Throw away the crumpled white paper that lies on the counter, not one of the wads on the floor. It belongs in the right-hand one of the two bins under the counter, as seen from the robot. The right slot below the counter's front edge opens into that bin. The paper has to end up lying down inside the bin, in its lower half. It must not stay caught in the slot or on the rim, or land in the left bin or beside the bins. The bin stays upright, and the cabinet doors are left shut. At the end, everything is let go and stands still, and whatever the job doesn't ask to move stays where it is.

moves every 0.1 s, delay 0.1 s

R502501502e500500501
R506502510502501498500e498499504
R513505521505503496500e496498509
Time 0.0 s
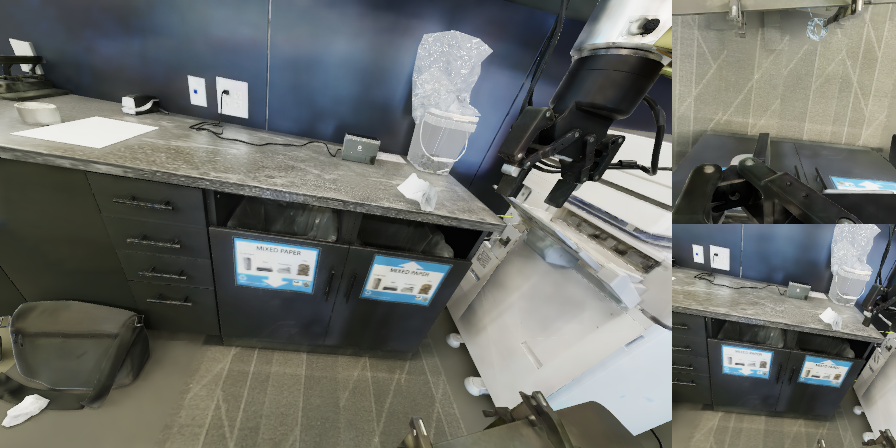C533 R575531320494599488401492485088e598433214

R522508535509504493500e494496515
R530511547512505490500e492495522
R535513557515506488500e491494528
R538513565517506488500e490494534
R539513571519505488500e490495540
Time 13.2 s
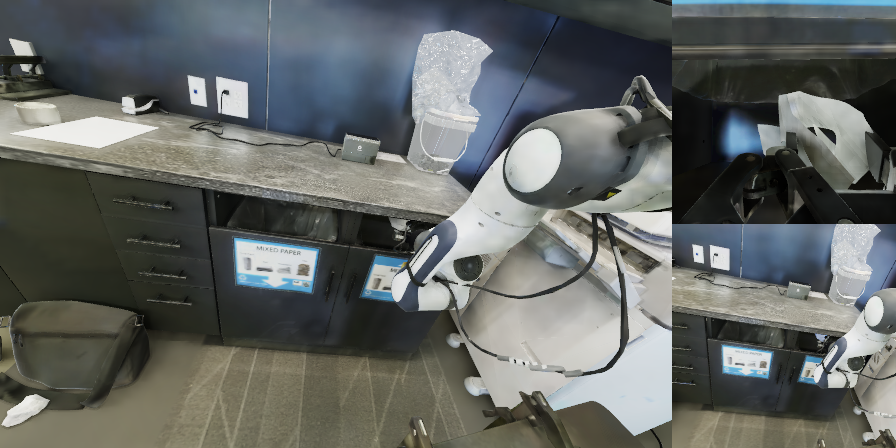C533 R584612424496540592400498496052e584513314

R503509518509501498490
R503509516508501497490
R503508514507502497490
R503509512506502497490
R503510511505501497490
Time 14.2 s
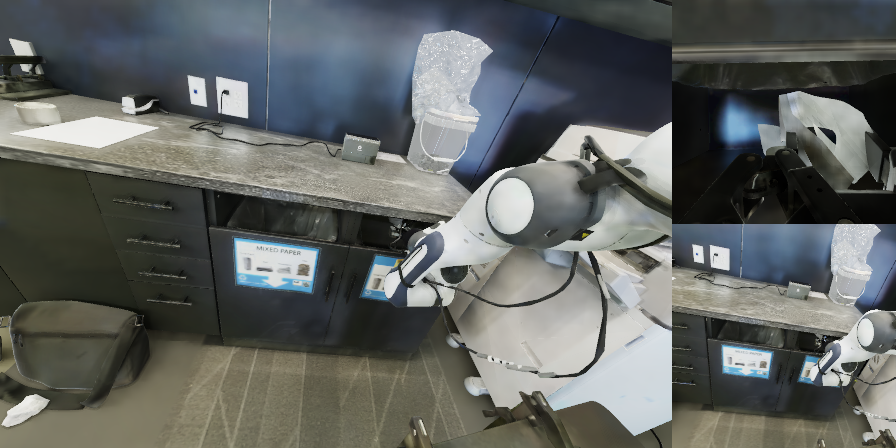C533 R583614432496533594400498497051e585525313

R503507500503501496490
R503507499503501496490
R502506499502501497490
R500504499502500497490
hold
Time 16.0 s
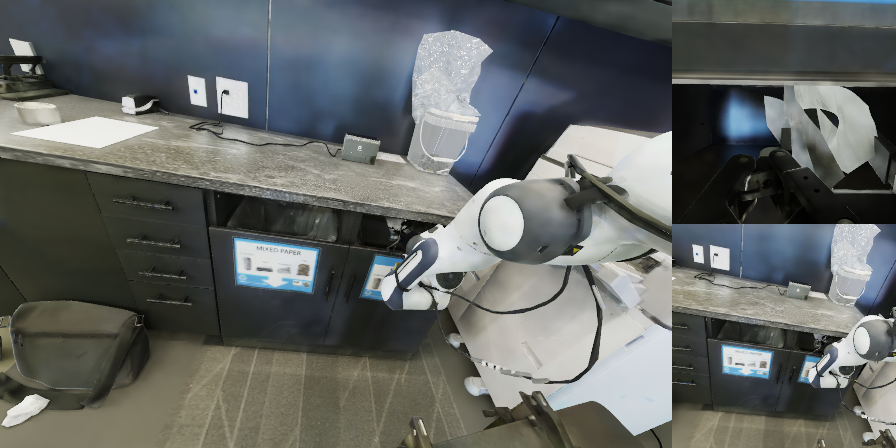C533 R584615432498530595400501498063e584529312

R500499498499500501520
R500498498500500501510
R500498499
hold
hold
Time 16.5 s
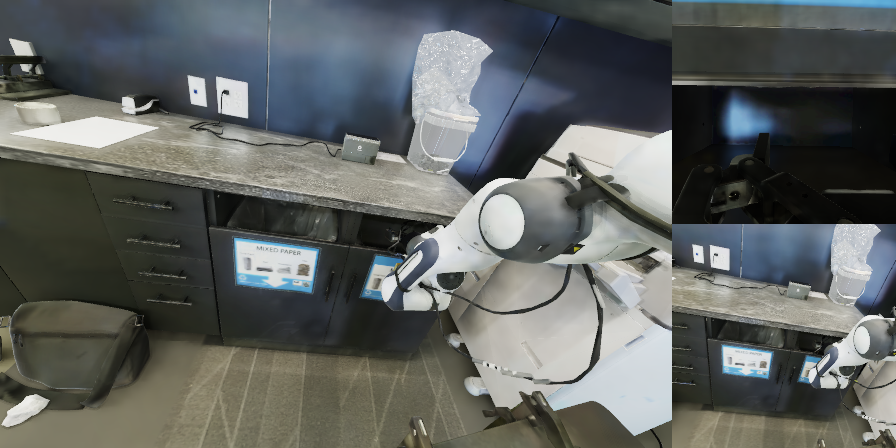C533 R585615432498530595400501498088e584529312

hold
hold
R500496486497500500500
R501491472495500500500
R501491473495500500500
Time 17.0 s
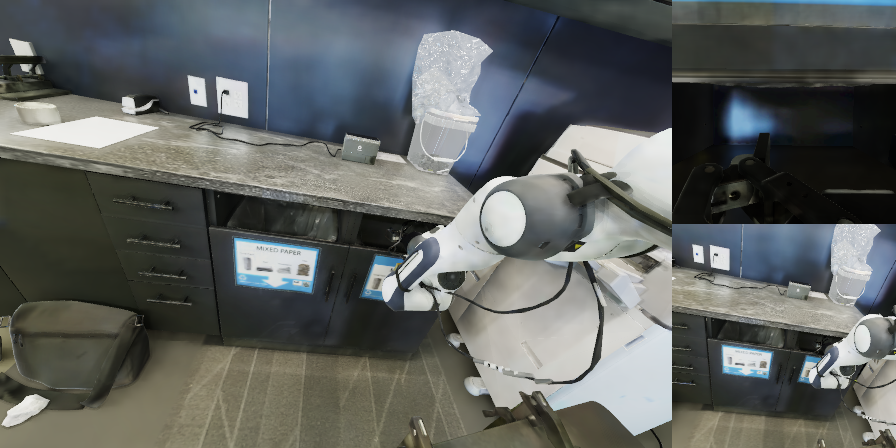C533 R585615429499531595400501498088e584525312

R499490466492499500500
R498489460490499500500
R498490459490499500500
R498489454488499500500
R498488451487500499500
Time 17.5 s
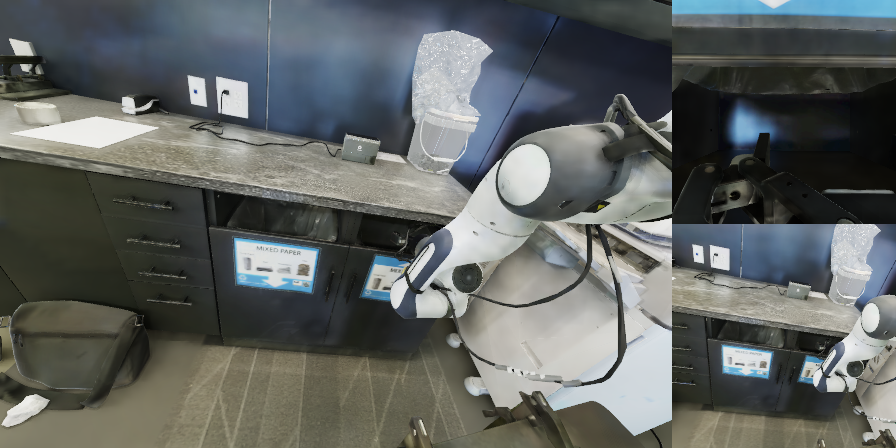C533 R586612419498538593400500498088e584513313

R498488455488500499500
R498486453487500499500
R499484452487499499500
R499485457488499500500
R500480454487499500500
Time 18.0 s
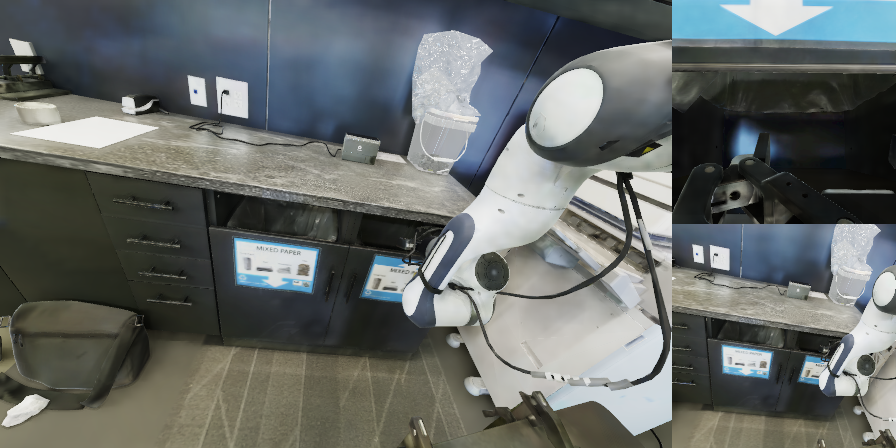C533 R586607403499549587400501498088e582496312

R500474451485500499500
R500468452485500499500
R499461455485499499500
R499470468489499499500
R500480481492499499500
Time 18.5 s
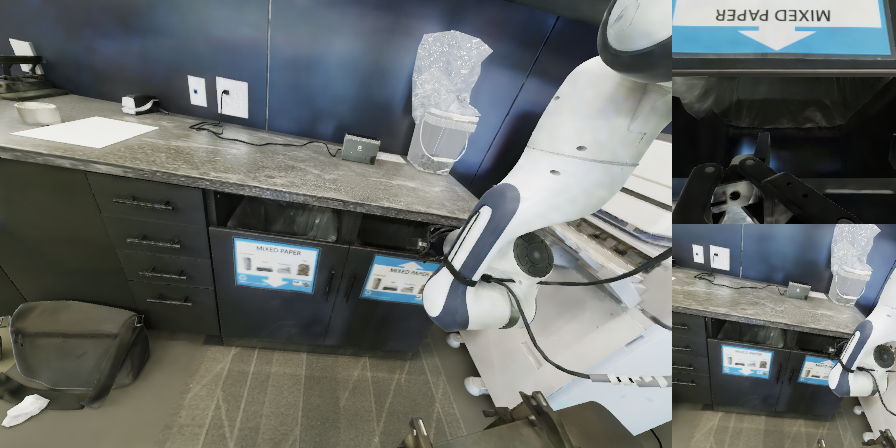C533 R586598387498560580400500498088e583477306

R501492492495499498500
R501500499497499498500
R501504503
R501504506
R501503507
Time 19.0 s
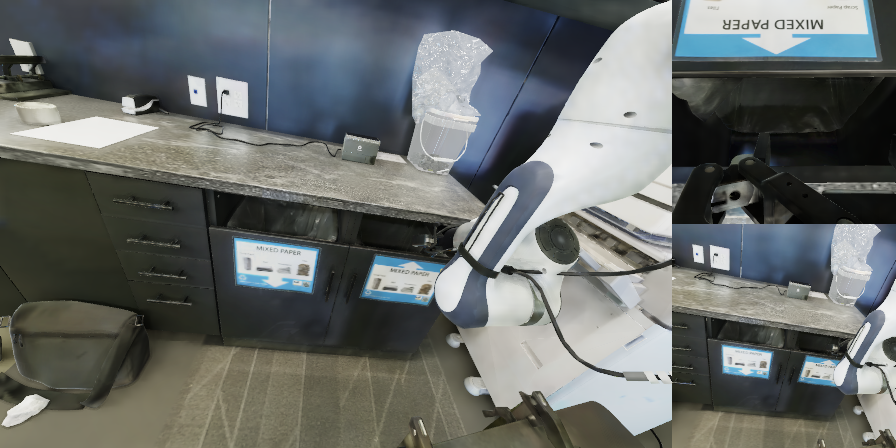C533 R586594381498565576400499499088e583468301

R501501508
R500500507
R500500506
R500501503
hold
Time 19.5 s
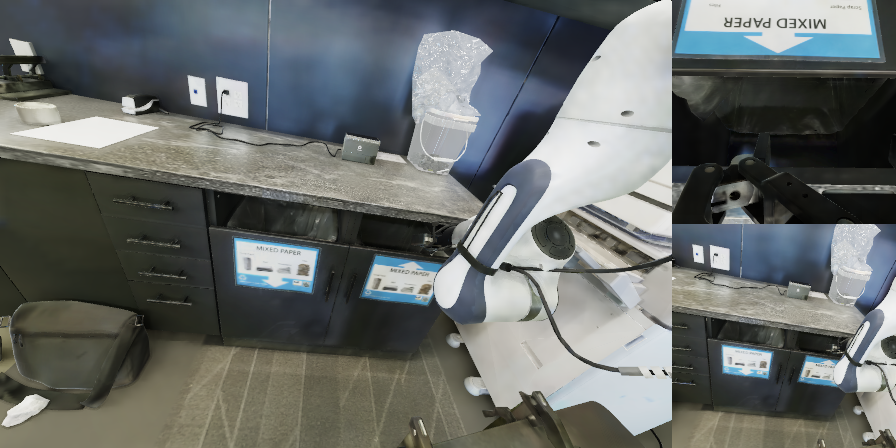C533 R586594383499565576400501498088e583468301

hold
R500502500
R500502499
R500502500
hold
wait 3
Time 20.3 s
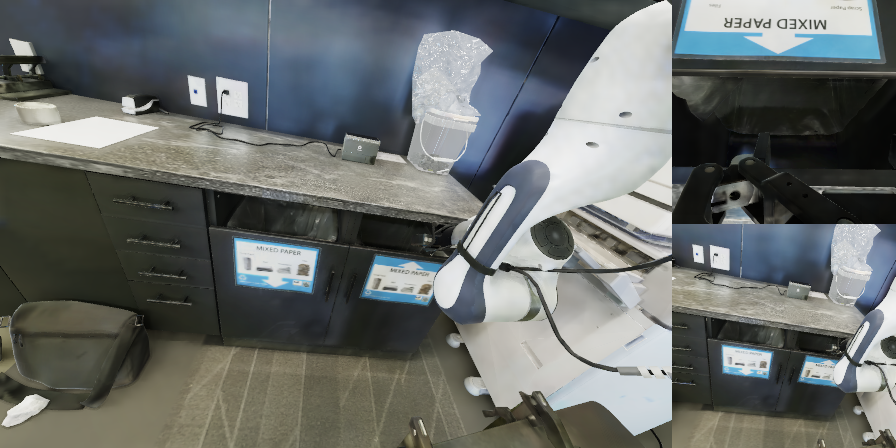C533 R586594383499565576400501498088e583469301

hold
hold
hold
hold
hold
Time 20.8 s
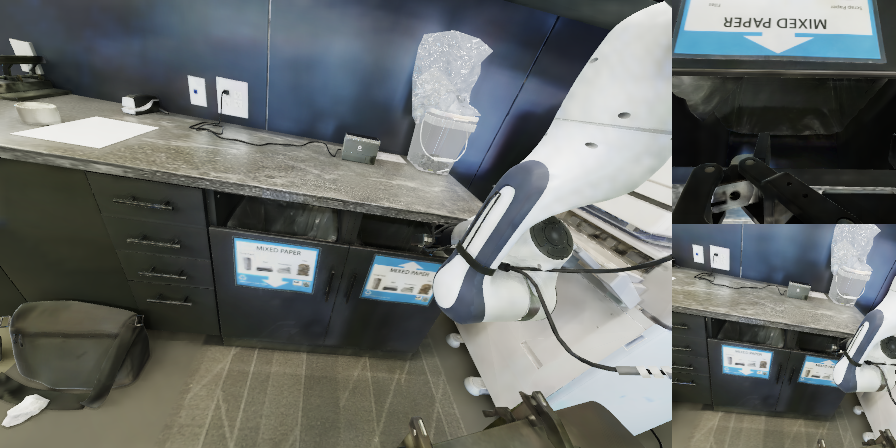C533 R586594383499565576400501498088e583469301

done
